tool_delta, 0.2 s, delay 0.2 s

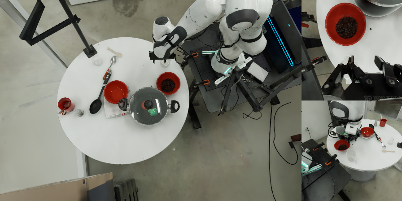R 51 1274 621, 0 98 -20, -100 0 -3, 59. Camera 1430, 0 96 27, 100 0 0

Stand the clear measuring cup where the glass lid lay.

R450484501501508499495
